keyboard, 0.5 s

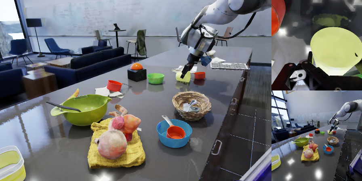R 318 363 1146, -32 92 21, -56 0 -83, 70. Camera 399, -1 37 93, 100 4 0

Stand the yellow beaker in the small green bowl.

> r8 s1 x41
